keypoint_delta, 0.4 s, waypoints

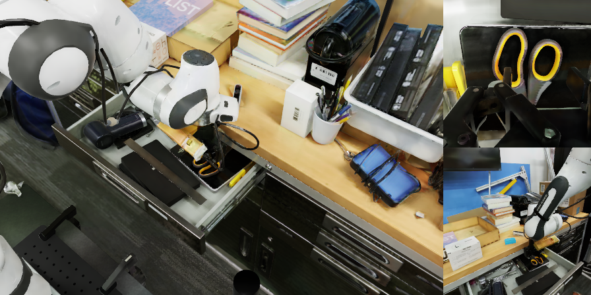R -45 912 742, 1 100 1, -69 0 72, 61. Camera 1157, 0 76 65, 100 0 0

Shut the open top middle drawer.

R469454426450500536521498464
